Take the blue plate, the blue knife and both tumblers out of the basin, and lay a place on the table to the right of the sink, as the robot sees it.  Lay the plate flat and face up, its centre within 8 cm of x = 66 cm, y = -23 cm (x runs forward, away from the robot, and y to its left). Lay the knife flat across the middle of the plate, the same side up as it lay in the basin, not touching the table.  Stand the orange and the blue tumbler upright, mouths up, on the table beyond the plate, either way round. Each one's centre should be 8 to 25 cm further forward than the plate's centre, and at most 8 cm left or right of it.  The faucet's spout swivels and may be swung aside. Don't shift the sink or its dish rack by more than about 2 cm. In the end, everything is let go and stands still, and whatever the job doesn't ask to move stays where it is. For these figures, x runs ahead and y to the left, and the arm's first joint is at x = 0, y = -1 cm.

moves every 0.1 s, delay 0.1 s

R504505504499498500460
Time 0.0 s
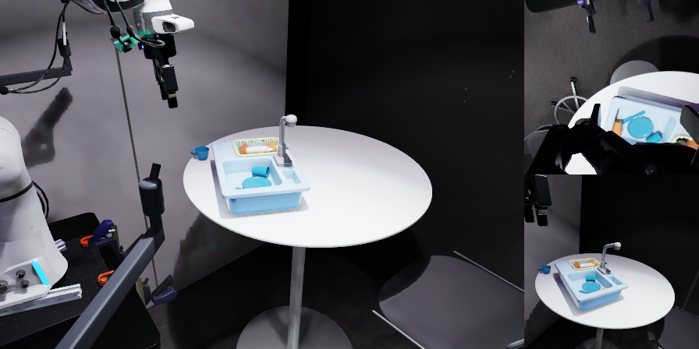C529 R440579482508600497459506591088e336506416

R508510509499497499460
R519524522497492498460
R531537534495487497460
R542552546493482496462
R550561554491478496471
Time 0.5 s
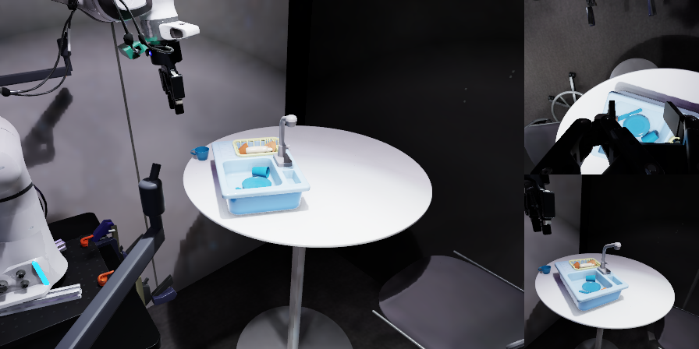C529 R444585488510599495453509588053e342504420

R555565559490477496480
R559565562490476496489
R561565564491476497500
R561565564492476497500
R561567562492477497500
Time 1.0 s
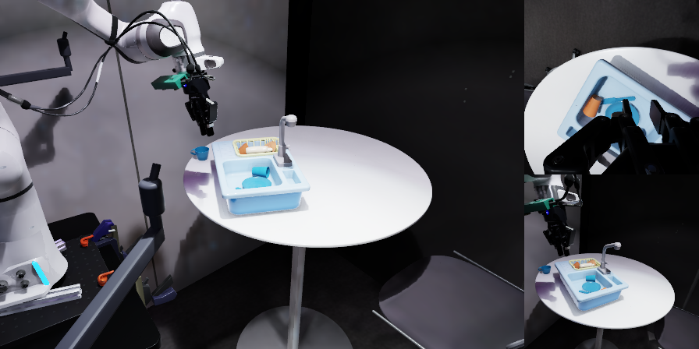C529 R461609508519597488432522570028e367504437

R561569559492478497500
R555566549494482497500
R549563540495485497500
R539552526497490498500
R532541515498493498500
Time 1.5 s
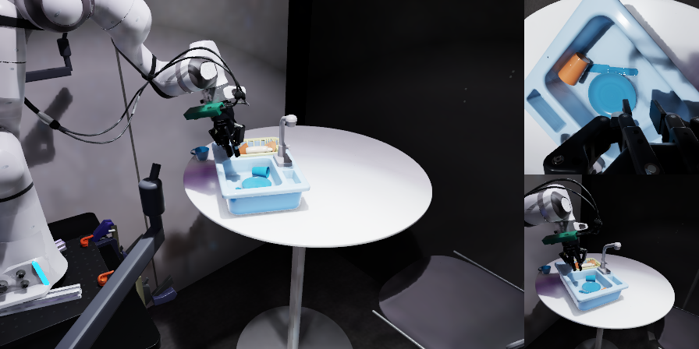C529 R477635524525596484419530551028e392515455

R523522509499496498500
R516507506500497498500
R511498506500498498500
R509494505500498498500
R508494504500498498500
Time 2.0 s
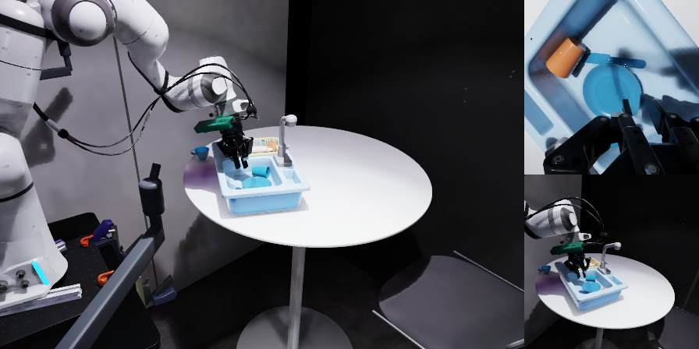C529 R482644527525595484418530548028e399521459

R507496502
R505497501
R504499500
hold
hold
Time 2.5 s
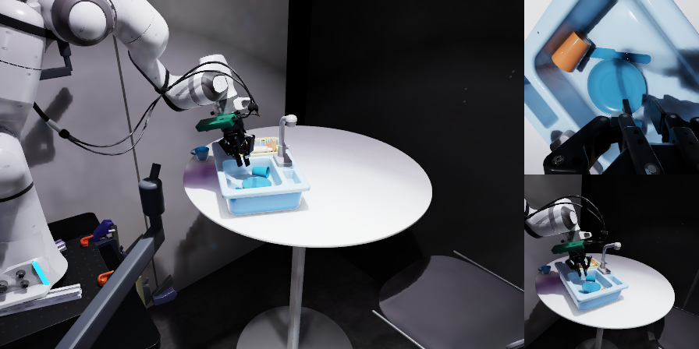C529 R484643527527595484418531547028e399521460

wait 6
R501506499
R501512499
R503524498
R504534497
R503533498
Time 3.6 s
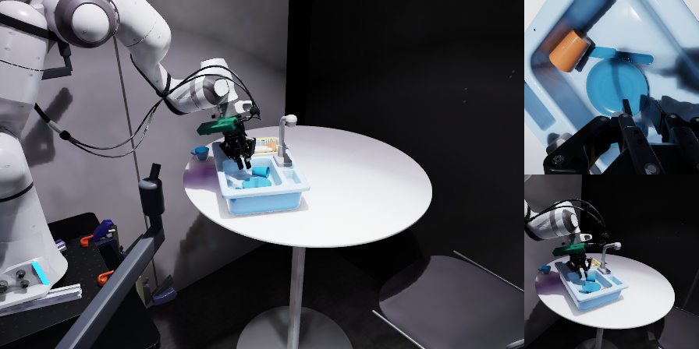C529 R485647527527595485417531546028e400522461

R502528499
R501519501
R501511502
R501507502501503499500
R500505502501503499500
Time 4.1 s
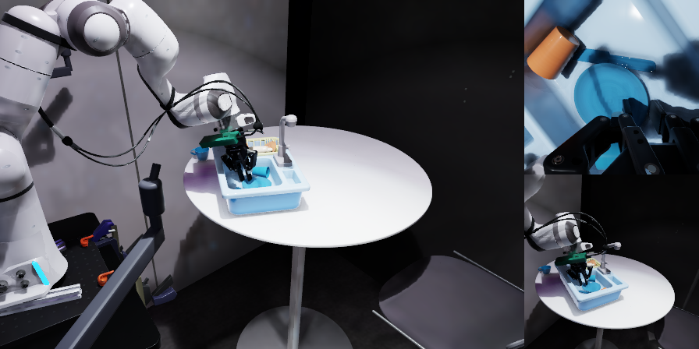C529 R485656526527595485416531544028e404527463

R500506501501503499500
R500506501501503499500
R500505501501503499500
R499505500501504499500
R499505500500504499500
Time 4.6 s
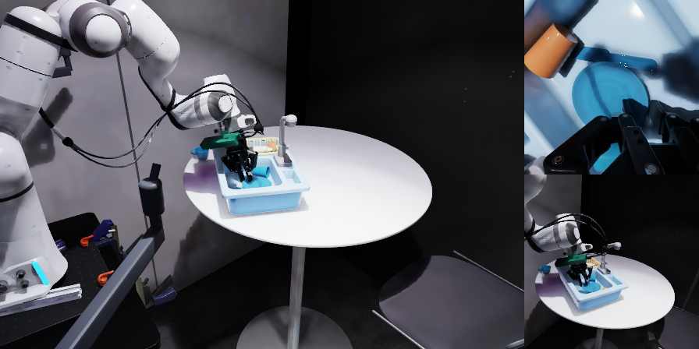C529 R486657527527595485416531544028e405527464

R499505500500504499500
R499505500500503499500
R498505500500503499500
R498505499500503500472
R498505499500502500472
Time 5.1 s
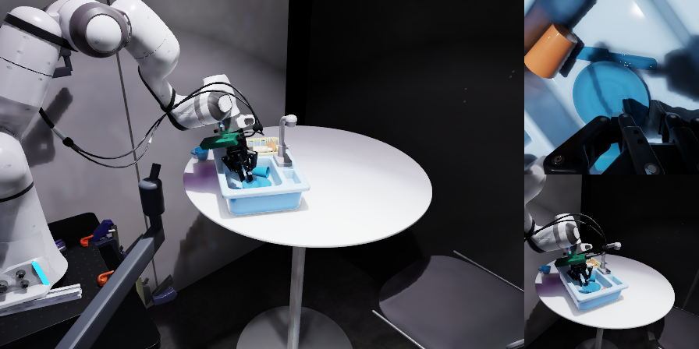C529 R486657527528595485417532545027e405527464

R498504499500502500475
R499503499500501500484
R499502499500501500493
R499502499500501500493
R499502499500501500493
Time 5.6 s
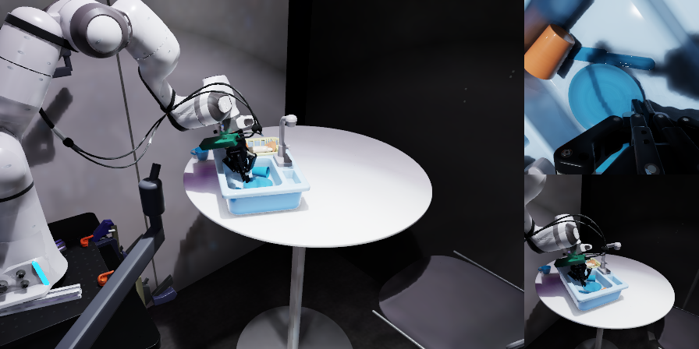C529 R486658527528595485417532546007e405528464

R499502499
R499502499
R499502499
R499502499
R500498497
R500493495
R501488492
R502482489
R502475489
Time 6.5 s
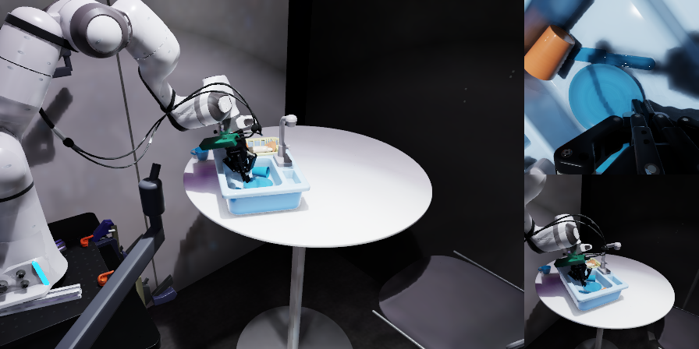C529 R486658527528595484418532547007e404527464

R501469489
R498471490
R495475492
R493480493500498503496
R493483493500498503497
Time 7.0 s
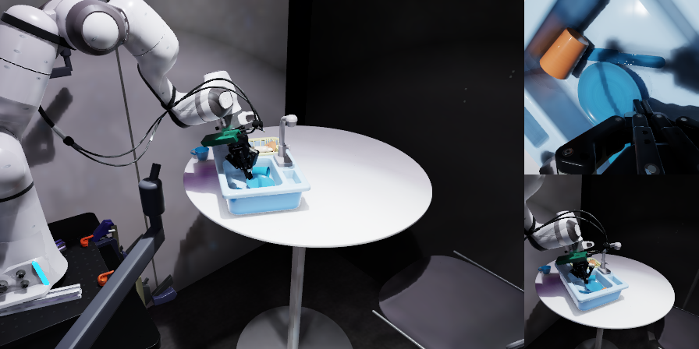C529 R488654525529594484419533548004e404526463

R493484493500498503497
R493484494500498503497
R493485495
R493489496
R495495498
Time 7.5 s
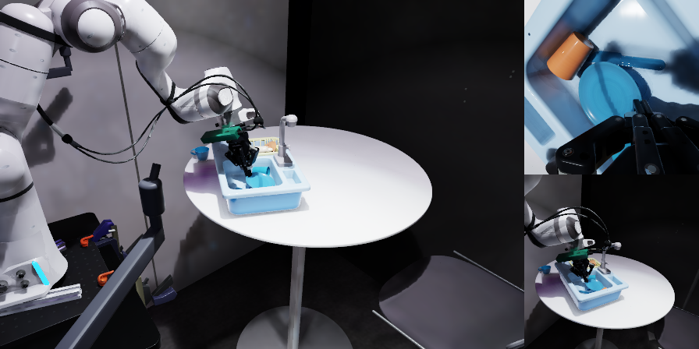C529 R487650524528595485418532547004e403524461

R497500499
R499503500
R501504501
R502503502
R503502502
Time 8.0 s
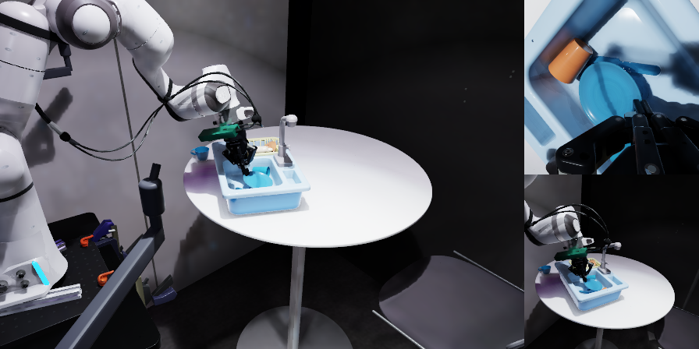C529 R486649523527595485417531547004e401522460

R503502502
R503502502
R503502503
R503502503
R503502503
R502496502
R501489501
R500477496500499499497
R498466490499498498497
R498459479497496496497
R496456468496494495497
R501462455496491493497
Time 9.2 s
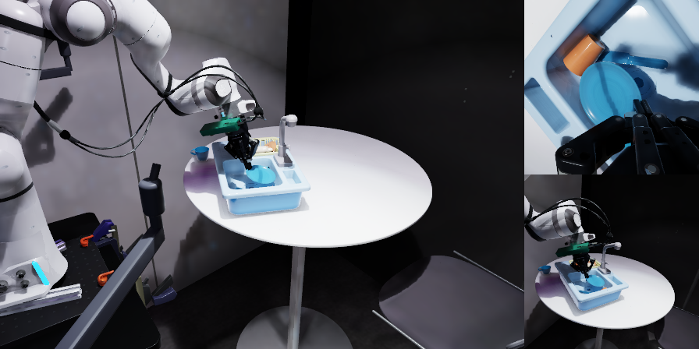C529 R488642523529595486417533545004e399520457

R506468444496489492497
R519479430497485490497
R528489421498482490497
R534500416498479490497
R535508417498478491497
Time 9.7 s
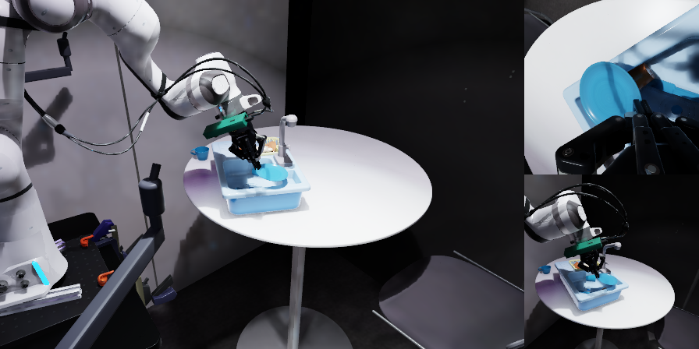C529 R498634502541590488415543531004e395514448

R531516431498478493497
R527521445499479495497
R522531465499480497497
R521539479498480499497
R518550491498481500497
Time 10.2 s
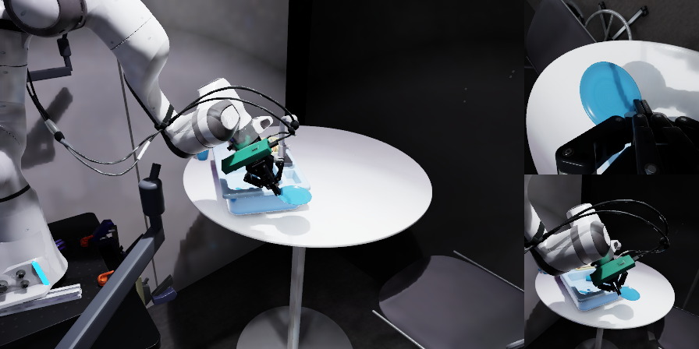C529 R511641477549587498414549509004e401516441

R520556499498481500497
R516554503498486499497
R513549504499490499497
R509536506499495498497
R507525509500497498497
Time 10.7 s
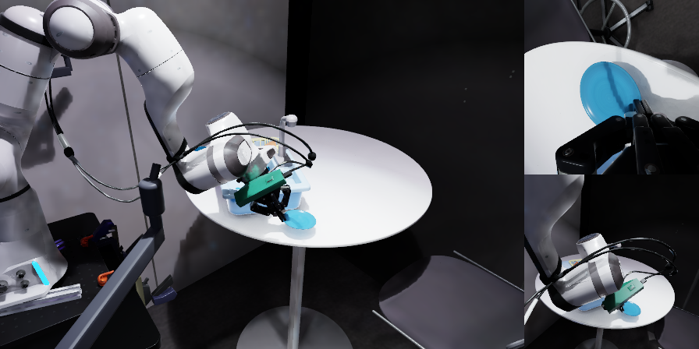C529 R515660473548588504413548493004e414526444

R505512509e506514518
R504504508
R504499504
R503497502
R501498502
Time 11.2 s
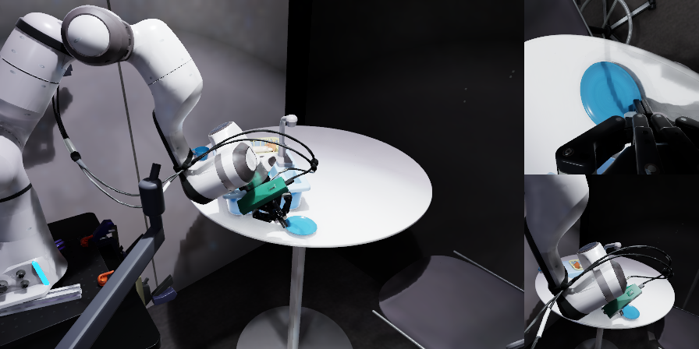C529 R516665475549587504413549490003e417531450

R500499502
hold
hold
R500500502
hold
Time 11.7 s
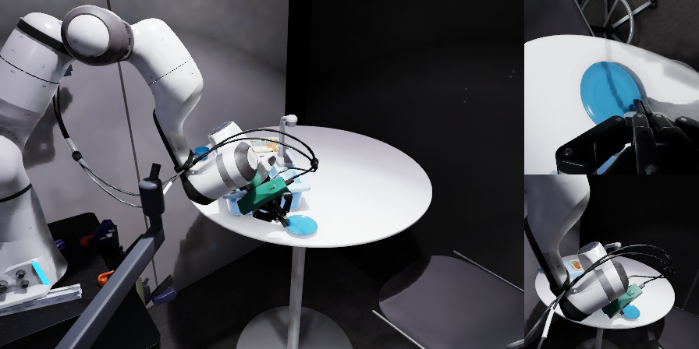C529 R516664475550587505414550491003e417531450

hold
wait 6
R500502501
R500505501
R500505501500500500514
R500504502500500500514
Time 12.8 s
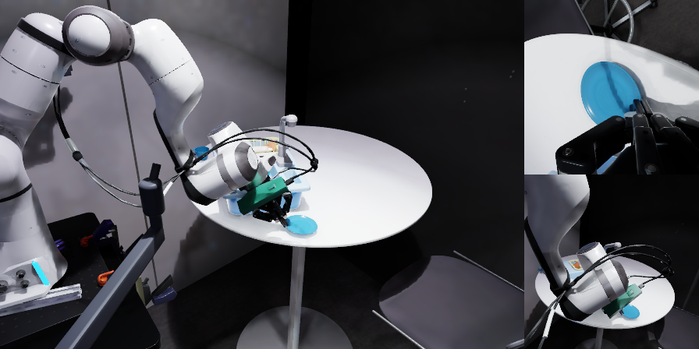C529 R516665475550587505414550491004e417531450

R501502502500500500513
hold
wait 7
R498495500
R497490500
R494479499500499500517
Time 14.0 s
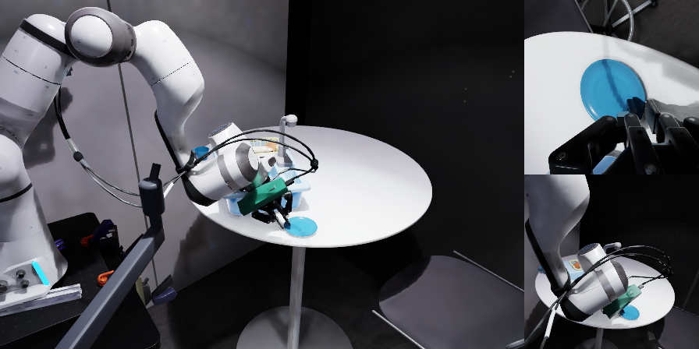C529 R516665476550587505414550491018e417532450

R491467497499499500517
R485457498497495502514
R478451498495492503505
R469448502492486506500
R462449504490482508500
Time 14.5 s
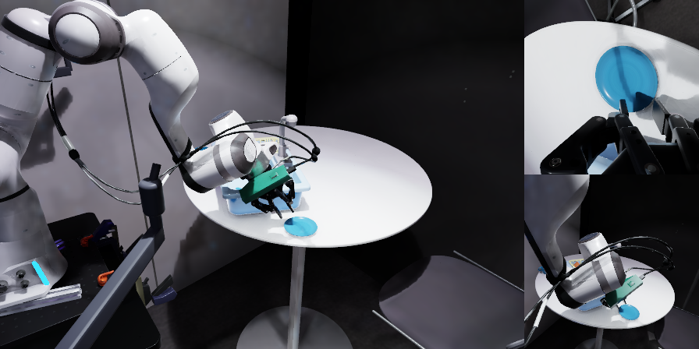C529 R517656480549587508414550488034e414526441

R456455509488478510500
R453461512487476510500
R453472514487476510500
R455480516488476510500
R455489520488475510500
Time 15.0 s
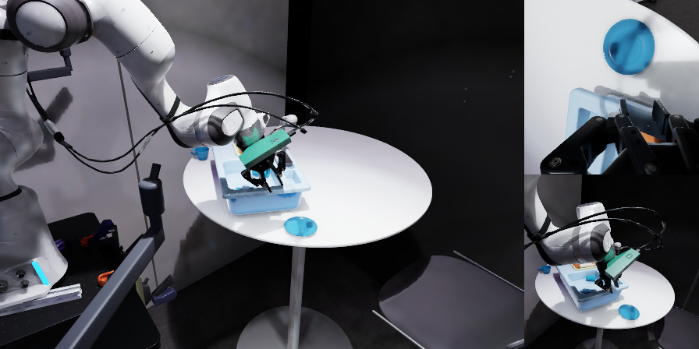C529 R507639488539592509416540463034e404516432

R457495524488474510500
R457503529488474510500
R458508533489473510500
R463514533490475509500
R469519534491476509500
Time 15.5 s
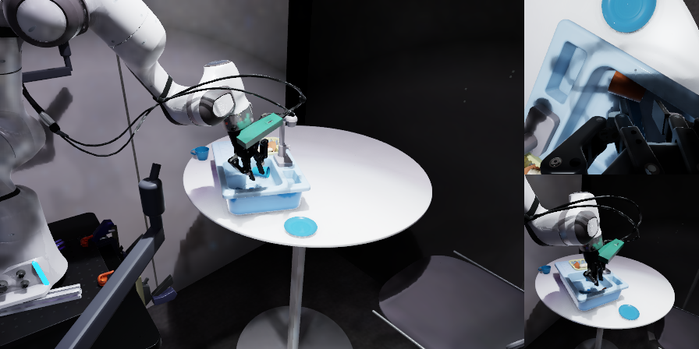C529 R494638500527596507429525435034e401514433

R476525530493480508500
R482529526494483507500
R489532518495486506500
R494534512496488505500
R498531506496491504500
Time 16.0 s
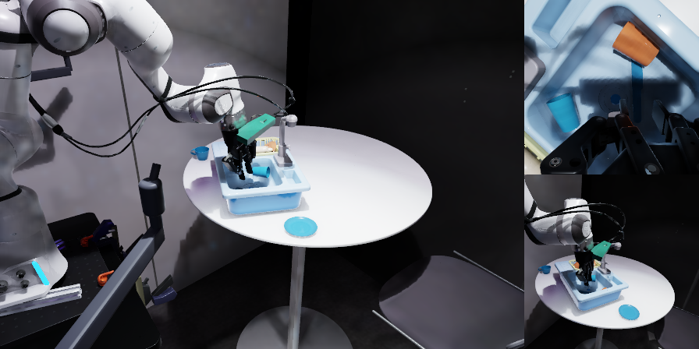C529 R486645511520598505441516421034e406518436

R500527502497494503500
R500518500497495502500
R499511499498496502500
R498506499498496501500
R497504499498496501500
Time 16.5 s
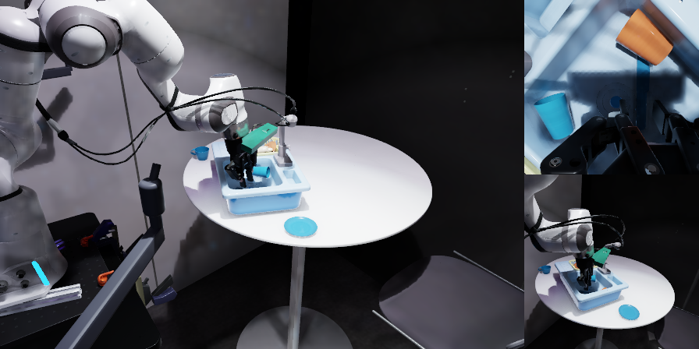C529 R487652513517598505443514419034e411522437

R496504498497496501500
R496504498497496501500
R496504498498497501500
R497502498
R498501498
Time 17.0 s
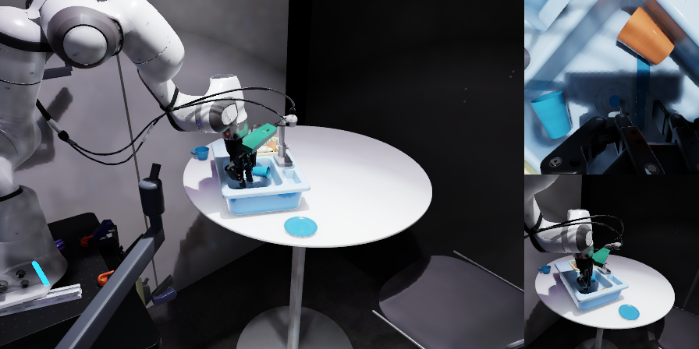C529 R486652513517598504446513417034e411522437

R499500499
R499500499
hold
hold
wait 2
R499502500499500503500
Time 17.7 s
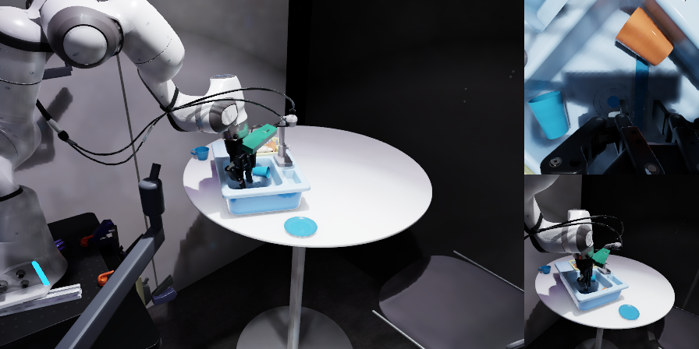C529 R486653512517599504446512417034e412522438

R499504500499500505500
R500508501498500509500
R501510502498500513500
R502510504499499513500
R503510506500499511500
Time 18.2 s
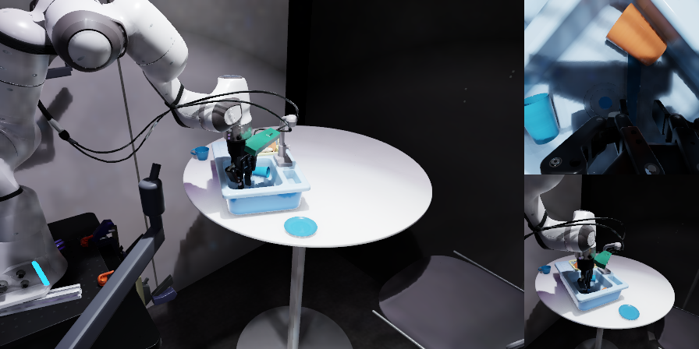C529 R485655510508600500445504416034e413524438

R504509506501500507500
R503508505501500504500
R502507504
R502506503
R502505503
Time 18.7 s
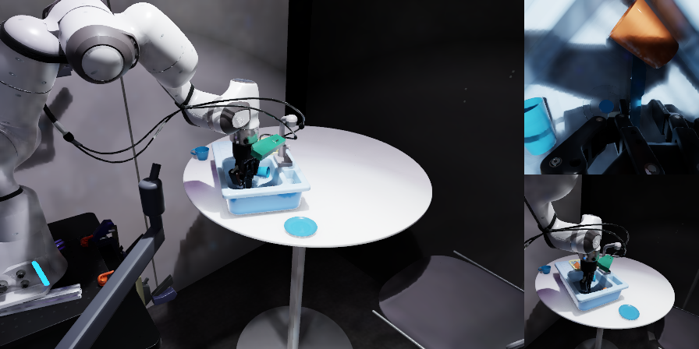C529 R485658511500600499445499416034e418528438

R502505502
R503504502
R503502502
R503502502
R503502502
R503502502501500500466
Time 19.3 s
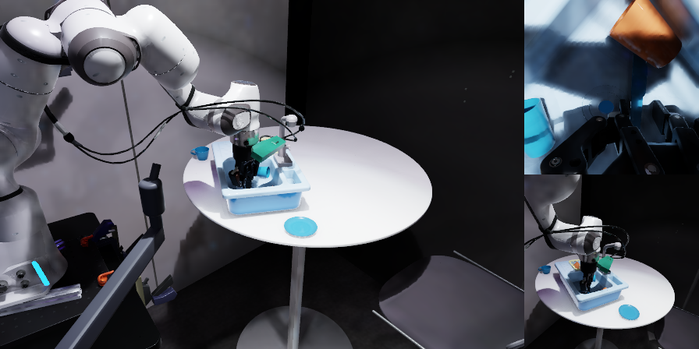C529 R485659511499600499445499416034e418529438

R503502502501500500466
R502503501501500500469
R501503500500500500478
R500503499500500500486
R500503499500500500486
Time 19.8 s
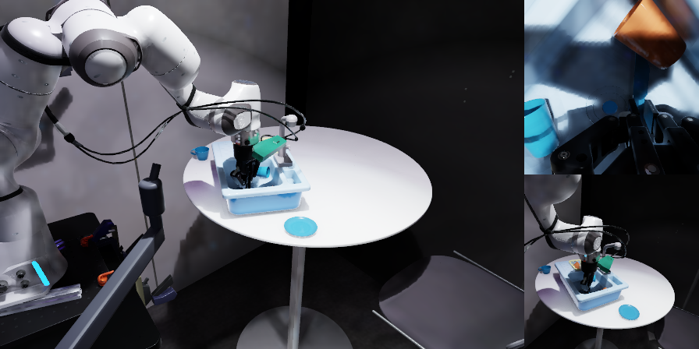C529 R486659512500600500445500416014e419530438

R500503499500500500486
R500503499
R500503499
R500503499
R500503499
R500503499
R500503499
R500503499
R500503499
R500503499
R500503499
R500503499
R500503499
R500503499
R500503499
R500503499
R500503499
R500503499
R496500502
R493497504
R493494505501500496490
R493490505502501490490
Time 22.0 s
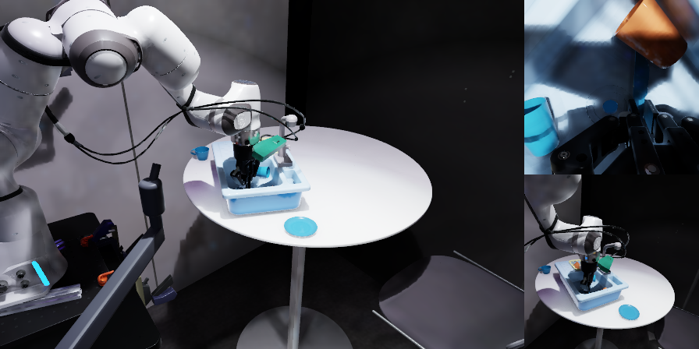C529 R485659512500600500446500416014e419529438

R494485504503501483490
R493480501504502477490
R494475495503503478490
R495470490502504480490
R502463484501506485490
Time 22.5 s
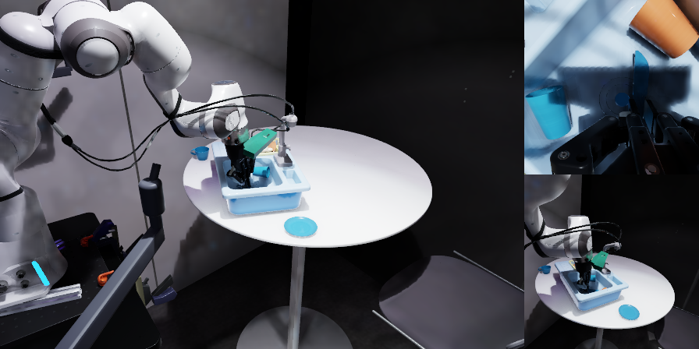C529 R486657516518598505449514415014e415526438

R509457481501507487490
R517454476501508491490
R522454472501509493490
R526458465501510498490
R528462459501511502490
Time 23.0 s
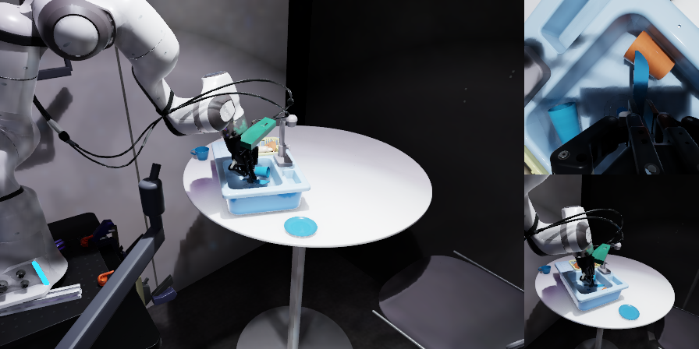C529 R492647510529596505445520419014e408520438

R535467451501511506490
R541470447501512509490
R544477448502513511490
R545485453503513512490
R540496465503511512490
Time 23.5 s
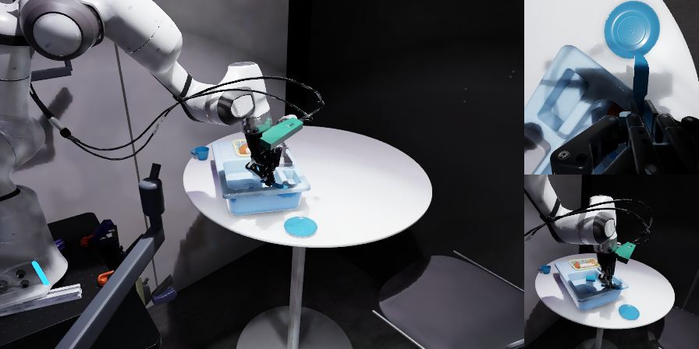C529 R506639489520598500431514429014e408519431

R536504476504510511490
R532512486503509510490
R529516492503509508490
R528522498502509507490
R527527503502509507490
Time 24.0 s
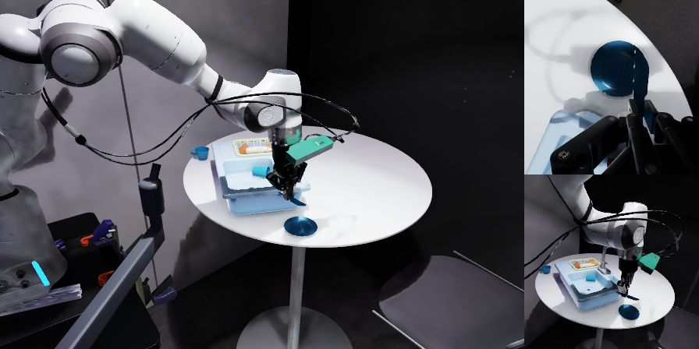C529 R518644477507600500422506438014e418528426

R524533508501509506490
R522537512501509505490
R517534512500508503490
R514528511500507502490
R511517508500505500490
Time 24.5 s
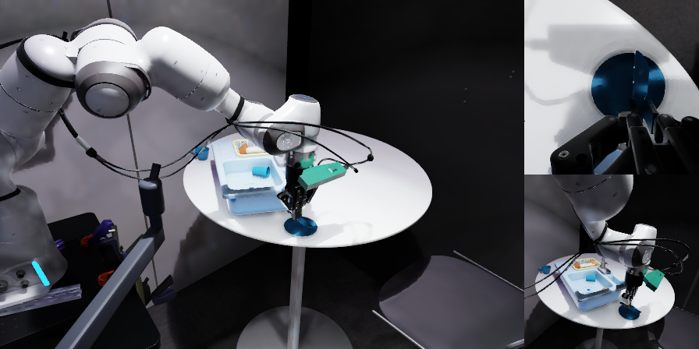C529 R524660477499600501417500444014e428541428

R510508506499504499490
R509498505499503498490
R508493504499503497490
R506493504499503498490
R505493504498503498490
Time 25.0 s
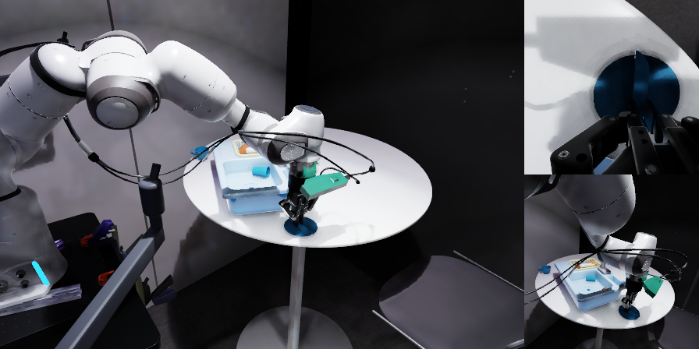C529 R525666478498600501416499445014e431546429

R505493504498503498490
R505493504498503498490
R504493503499502498490
R503493502
R502494500
R501495499
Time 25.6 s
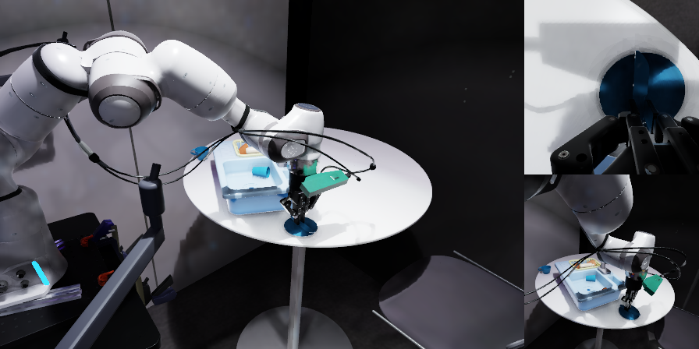C529 R526665480499600500415499447014e431546430

R499496498
R498496499
R498497499
R497498500
R497499500
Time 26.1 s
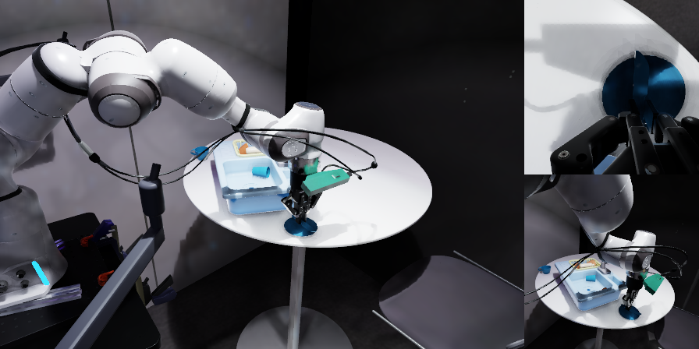C529 R527664479500600500415500447014e431546431

R496500500
R496500500
R497500500
R498500500
hold
